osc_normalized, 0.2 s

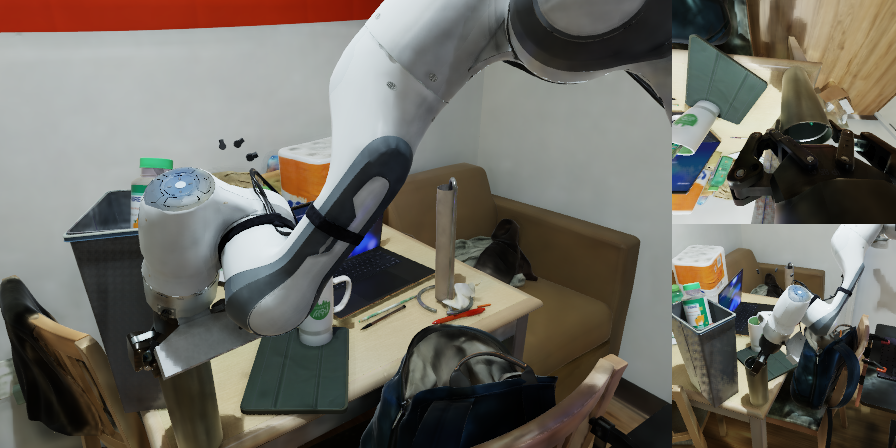R 574 405 167, 43 3 -90, -8 100 0, 80. Camera -45 495 612, 79 -48 -37, -53 -85 -4

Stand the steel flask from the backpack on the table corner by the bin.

[0.000, 0.000, 0.000, 0.000, 0.000, 0.000, 0.12]
